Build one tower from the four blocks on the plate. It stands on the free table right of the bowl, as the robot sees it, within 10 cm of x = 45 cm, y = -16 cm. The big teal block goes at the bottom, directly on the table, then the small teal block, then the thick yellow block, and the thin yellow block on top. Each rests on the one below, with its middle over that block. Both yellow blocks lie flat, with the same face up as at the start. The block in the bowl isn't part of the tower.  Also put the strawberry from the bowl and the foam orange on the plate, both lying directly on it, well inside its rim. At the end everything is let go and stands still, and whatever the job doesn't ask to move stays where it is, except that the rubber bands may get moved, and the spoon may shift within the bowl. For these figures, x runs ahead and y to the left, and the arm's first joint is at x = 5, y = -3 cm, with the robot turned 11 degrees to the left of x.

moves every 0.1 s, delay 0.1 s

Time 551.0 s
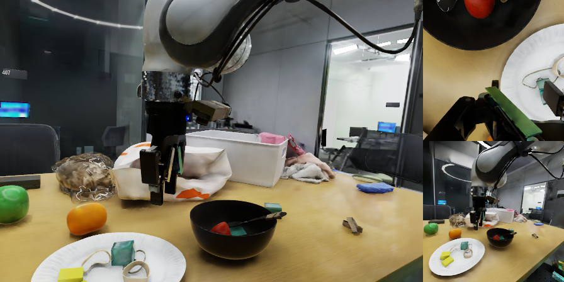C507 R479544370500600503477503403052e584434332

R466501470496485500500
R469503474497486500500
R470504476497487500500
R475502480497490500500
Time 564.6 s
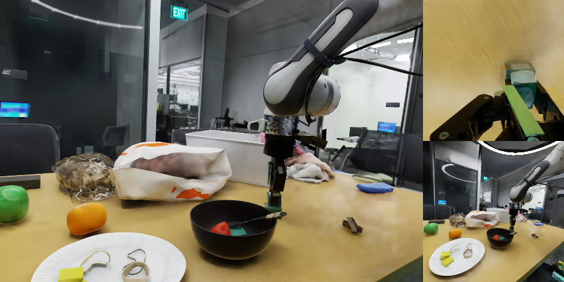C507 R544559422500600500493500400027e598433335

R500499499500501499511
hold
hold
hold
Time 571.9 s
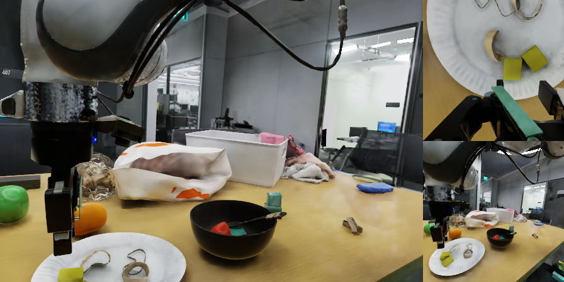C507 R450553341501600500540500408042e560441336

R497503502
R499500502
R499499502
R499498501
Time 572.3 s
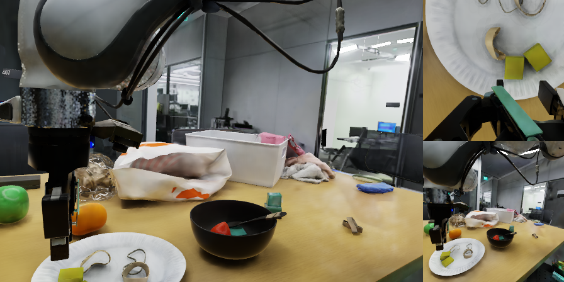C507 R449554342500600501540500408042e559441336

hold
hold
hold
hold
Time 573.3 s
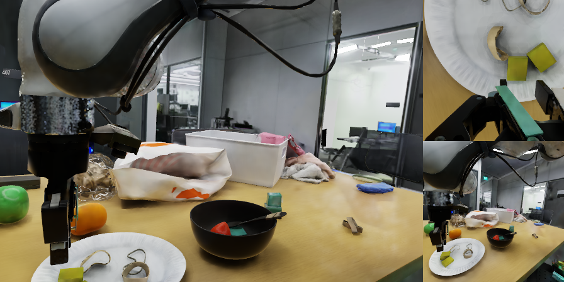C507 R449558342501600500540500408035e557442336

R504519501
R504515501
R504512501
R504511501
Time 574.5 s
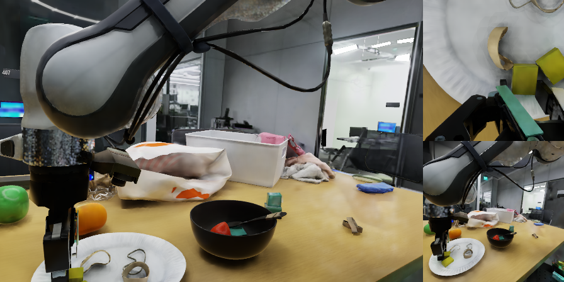C507 R449567343500600500541500409034e553445337

R503499501
R503499501
R503499501
R502499501
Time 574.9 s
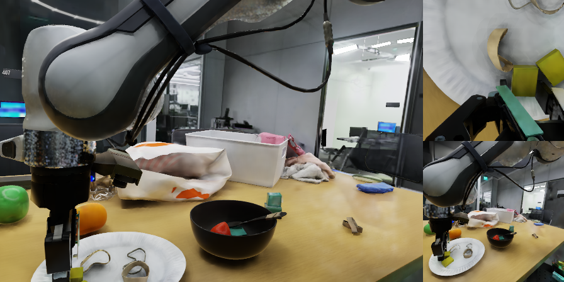C507 R449567343500600500541500409034e553444337

R502498500
R500498500
R500497500
R499498500
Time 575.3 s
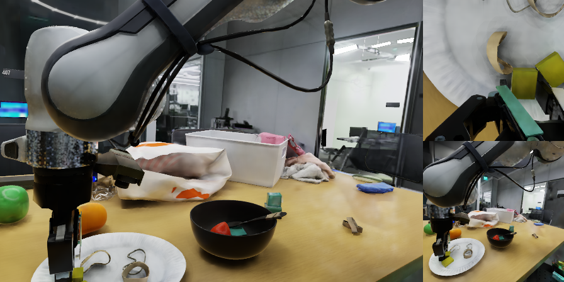C507 R450567343500600500541500409034e554444337

hold
hold
hold
hold
R500500499500500499465
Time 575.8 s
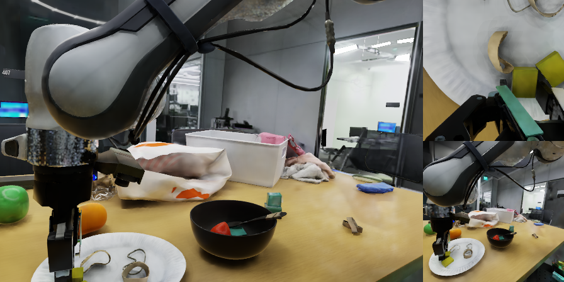C507 R449567343500600500541500409034e554444337

R500500499500500499465
R500500499500500499469
R500500500500500499473
R500500500500500499473
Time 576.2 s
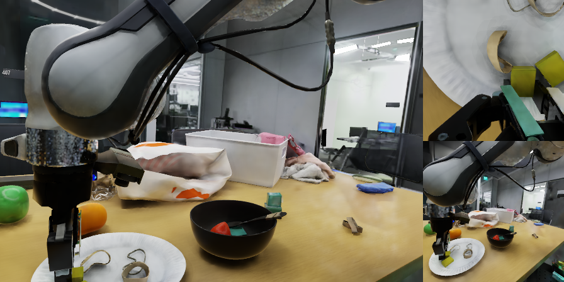C507 R450567343500600500541500409026e554444337

R500500500500500499473
hold
hold
hold
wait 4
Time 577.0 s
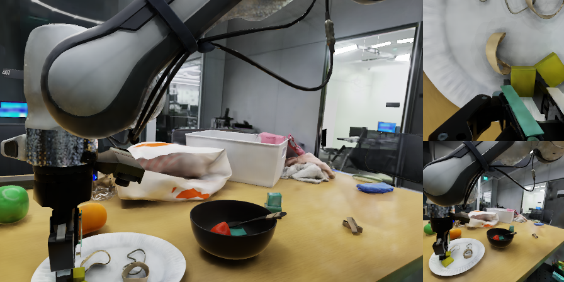C507 R450567343501600500541500409026e554444337

hold
hold
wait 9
R501485500
R501469500
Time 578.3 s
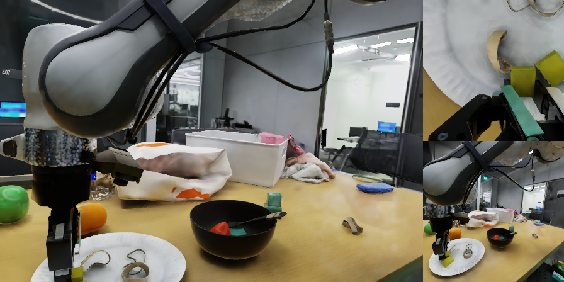C507 R449567343501600500541500409026e554444337

R507449505500503500490
R515433509500505501490
R530431519500507501490
R543437525499509501490
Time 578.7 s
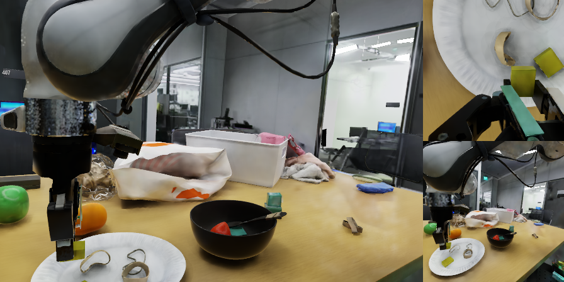C507 R450552347501600502539502408026e560441336

R549455526498509501490
R551472526497508501490
R551484523497506501490
R540492513497504501490
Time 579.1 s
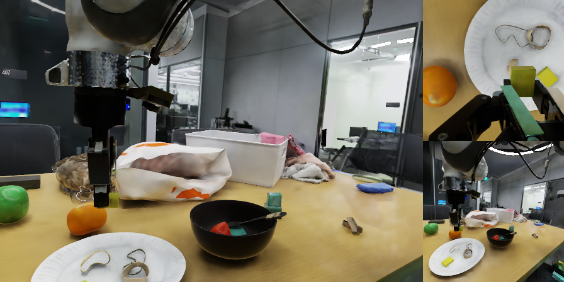C507 R461540358502600503530503405026e572436334

R539495512497504502490
R541497514496504502490
R544497519496505502490
R536497514496503502490
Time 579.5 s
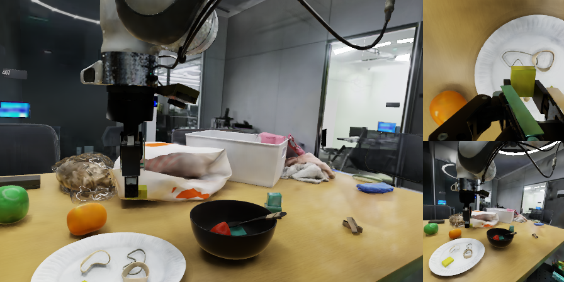C507 R469539364503600503527502404026e578435333

R537497514497504503490
R538498514497504503490
R543499517497505503490
R535499512497503503490
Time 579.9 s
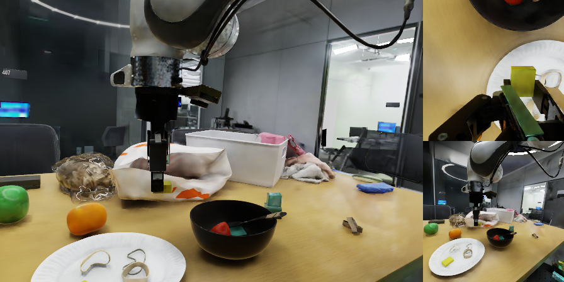C507 R478538372503600503522502403026e583434332

R535499514497504504490
R536499515497504504490
R540499519497505504490
R532500513498503504490
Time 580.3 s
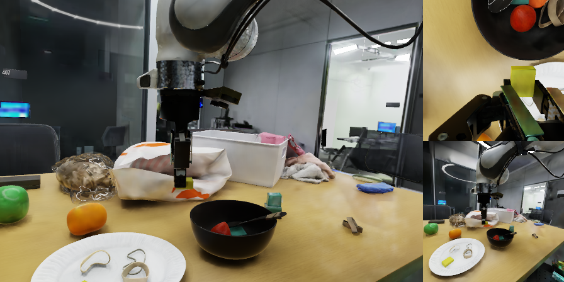C507 R489538380504600502517501402026e589433331

R533500513498503504490
R534500514498504504490
R538500519499504504490
R531500514499503504490
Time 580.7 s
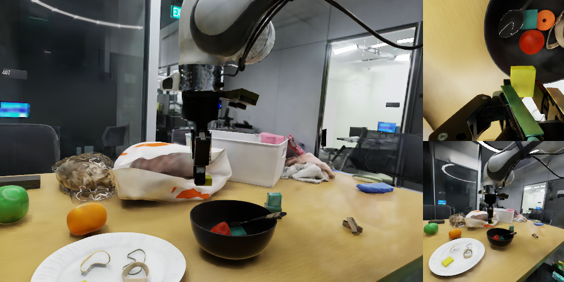C507 R498538387504600501513500401026e594433330

R533500516499503504490
R534500518500503504490
R538501522500504503490
R531501516500503503490
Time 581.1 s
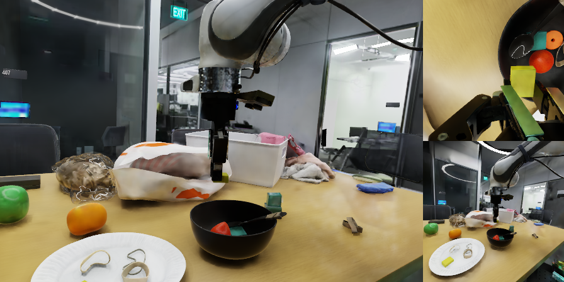C507 R507538394503600500508500400026e598433329

R532501517500503503490
R534501518501503503490
R538501522501503503490
R531501516500502503490
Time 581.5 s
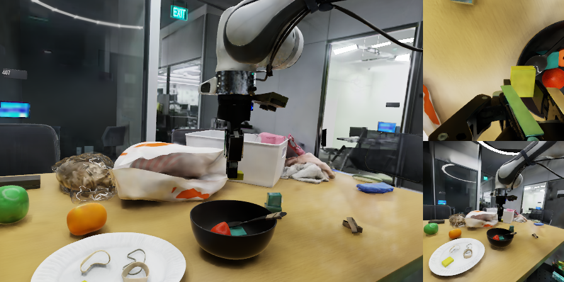C507 R516538402503600500503500400026e600433328

R531502516500502503490
R532503517501503503490
R537504521501503503490
R529504515501502503490
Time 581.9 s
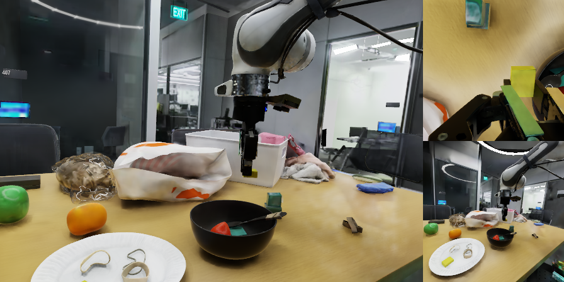C507 R525538409503600500499500400026e602433328

R529506516501502503490
R530508518501503503490
R530509519501503503490
R528514520501503504490
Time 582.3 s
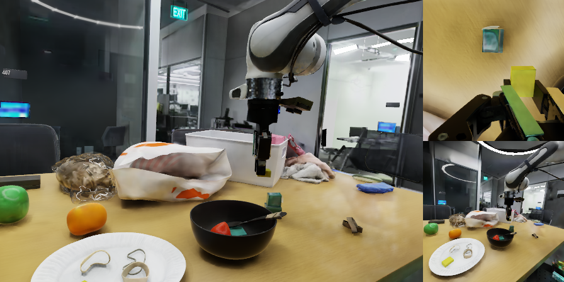C507 R533539415504600499495499400026e603433328

R524517518501502504490
R519520515501501503490
R512517509501500503490
R506518505502499503490
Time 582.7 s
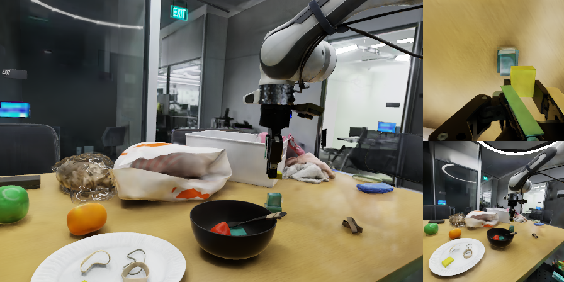C507 R542542421503600499492499400026e603433329

R502519502502499503490
R501519501502499503490
R501517500501499503490
R501515500501499502490
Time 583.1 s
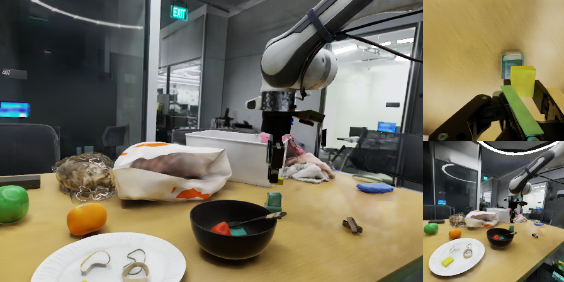C507 R543546422503600499491499400026e602433331

R500514500501499503490
R499512500502499503490
R500513500502499503490
R500513499502499503490
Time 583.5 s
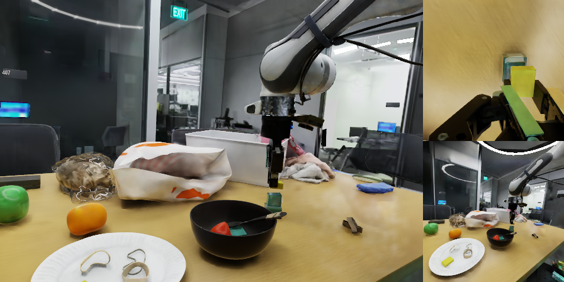C507 R543548422503600499492499400026e600433332

R500512499501499503490
R500510499501499503490
R500507499501499503490
R500506499501499503490
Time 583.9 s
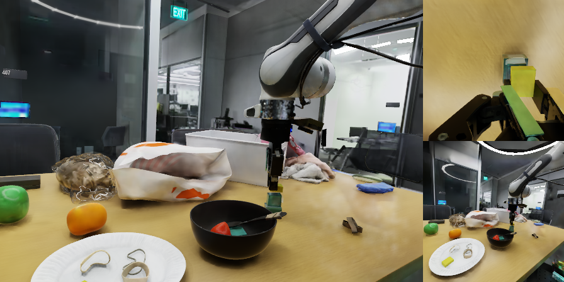C507 R543550422503600499492499400026e600433333

R499505499502499503490
R499505499502499503490
R500504498501499503490
R500502497
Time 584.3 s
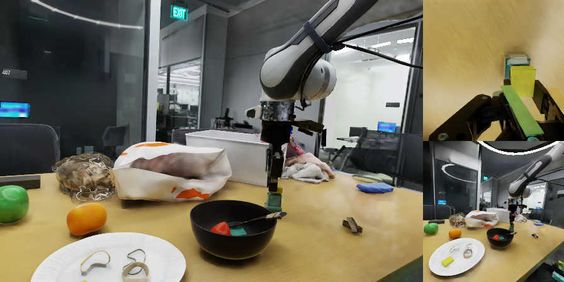C507 R543552423502600500492500400026e600433333

R499500497
R498498497
R498497497
R498498497
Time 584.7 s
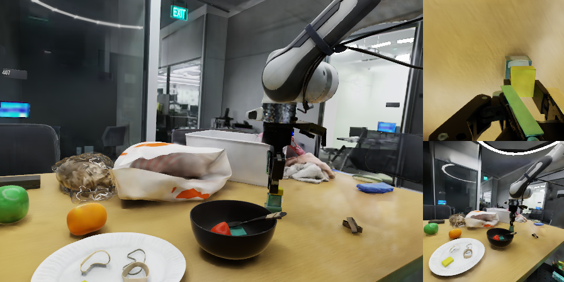C507 R543552423501600500493500400026e600433332

R498498498
R498499498
R498500499
hold
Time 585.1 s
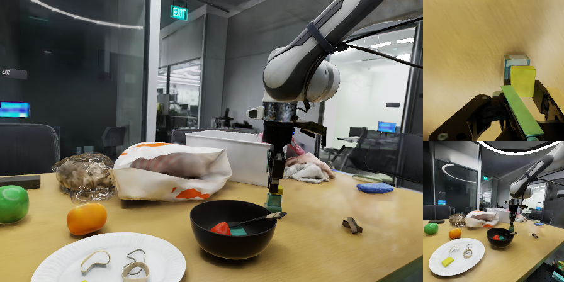C507 R543551422500600501493501400026e601433332

hold
hold
hold
hold
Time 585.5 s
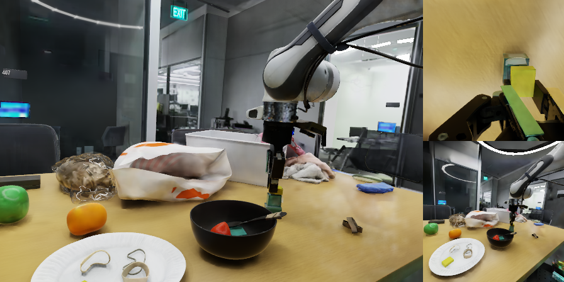C507 R543551422500600500493500400026e601433332

R500500500500500499517
R500500500500500499517
R500500500500500499517
R500500501500500499510
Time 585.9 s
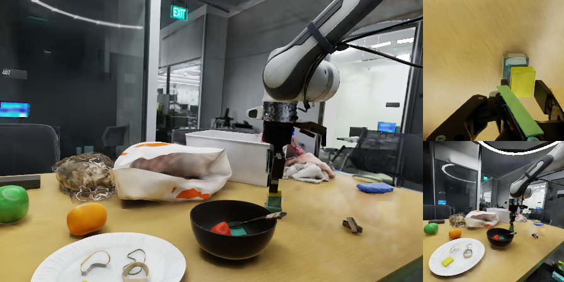C507 R543551422500600500493500400041e601433332

R501500501
R501500501
R501500501
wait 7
R500492501
R500485501
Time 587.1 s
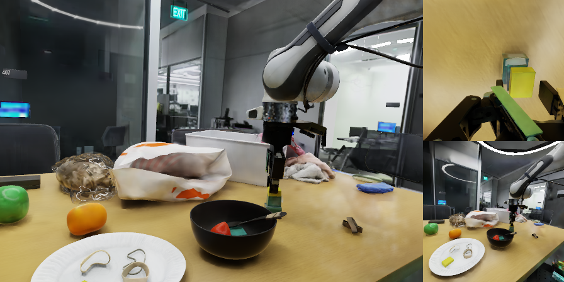C507 R543552422500600500493500400043e601433332

R488475489500496500500
R477467477501493500500
R469470467501489501500
R465476462501488501500
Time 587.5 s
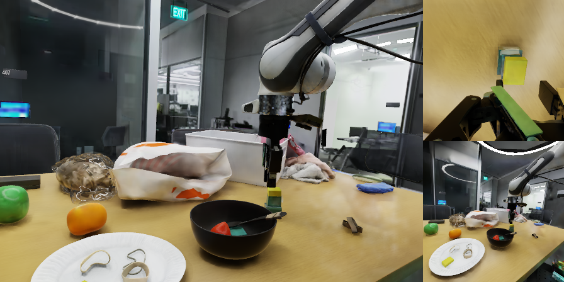C507 R539546419502600499498499400043e602433330

R466483461500488502500
R476490470500492502500
R476494469500492502500
R475497467499491502500
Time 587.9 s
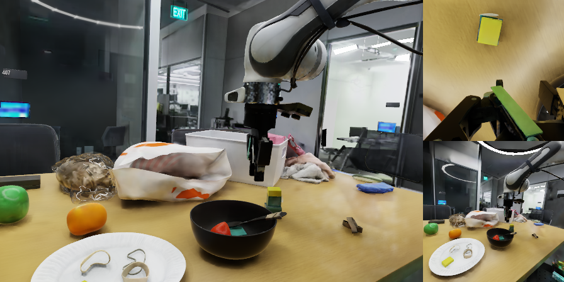C507 R529541410502600501511501401043e604433327

R470497461499490502500
R476498466499492502500
R475498465499491503500
R474499464498491503500
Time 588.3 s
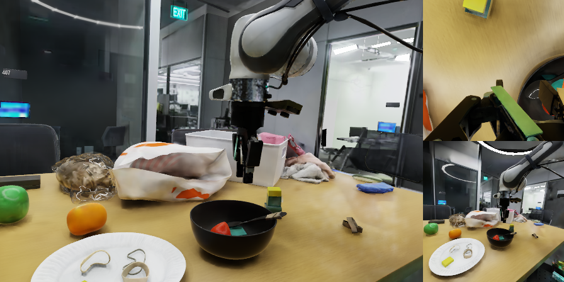C507 R519541401503600502523501403043e603433327

R470499461498489503500
R476499467498491503500
R475500467498490502500
R474500467498490502500
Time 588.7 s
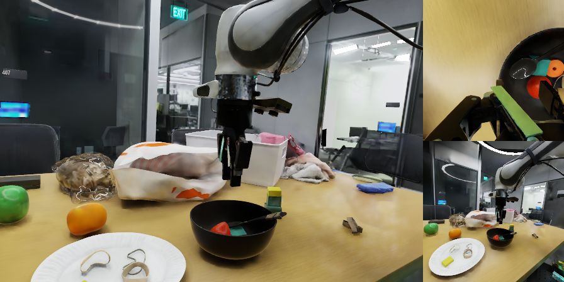C507 R511540391502600502533501405043e603433327

R469501464498488502500
R474501471498490502500
R471501471498490502500
R468500471497489502500
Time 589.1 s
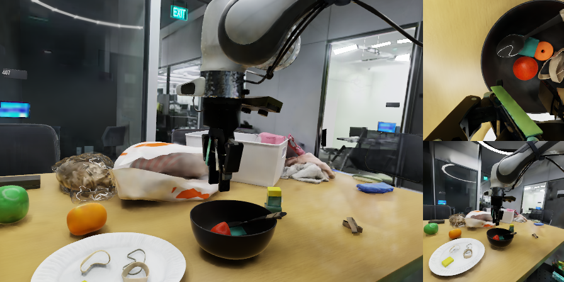C507 R504540382503600502542501409043e602433327

R463500468497487502500
R468500474497490502500
R467501474498490502500
R466501472498489502500
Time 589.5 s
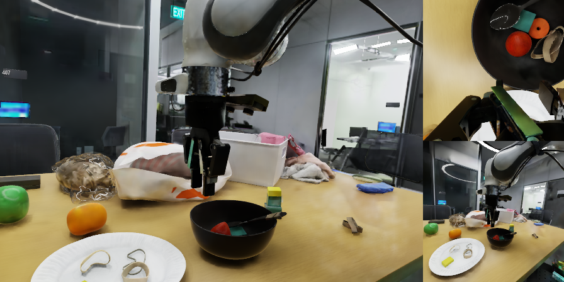C507 R496540373502600502552501415043e598433328

R462500468498487502500
R468500473497490502500
R466501473497490502500
R465501472497489502500
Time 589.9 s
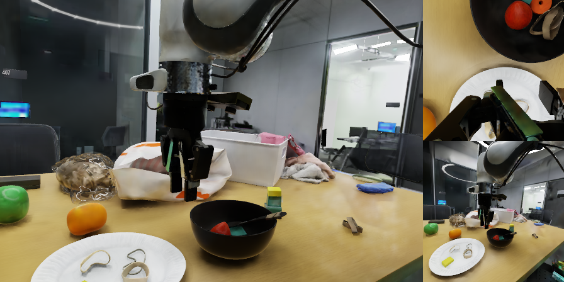C507 R489540365502600503561501420043e594433329

R462501469497487502500
R467501474497490502500
R466503473497490502500
R465504471497489502500
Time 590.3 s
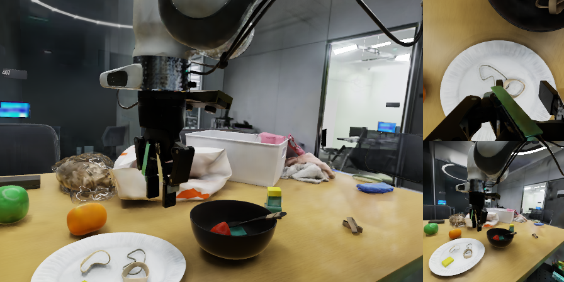C507 R479540356502600502570500429043e588433330

R461504467497487502500
R467504473498490502500
R466506472498490502500
R464509472498489502500
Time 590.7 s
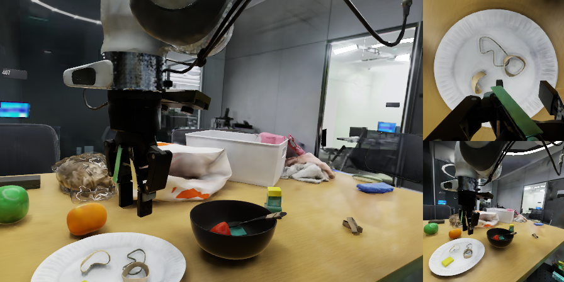C507 R472541348502600502577500436043e582434330

R466509475498489502500
R467514477498489502500
R469517481498490502500
R472519484498491502500
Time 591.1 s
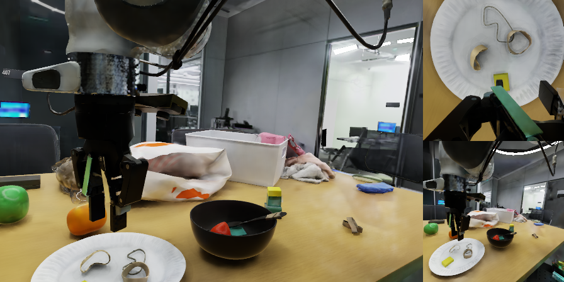C507 R465544340502600501583499444043e575435331

R478515489499493502500
R483515494499494502500
R487513499500494503500
R490513501500494503500
